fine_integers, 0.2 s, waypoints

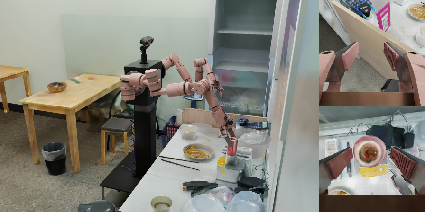R 726 -576 217, 50 -6 -86, -11 -99 0, 69. L 535 173 205, 46 -56 -70, -77 -64 1, 49. Base. Camera 839 -1985 912, -32 88 -34, 94 34 0
72608,-57553,21711,29992,-1736,8165,6929,53457,17297,20510,23734,-11029,9981,4859,0,0,0

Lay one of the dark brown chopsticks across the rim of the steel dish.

72349,-57297,22802,30061,-1744,8167,6950,53461,17306,20525,23735,-11022,9975,4956,0,0,1
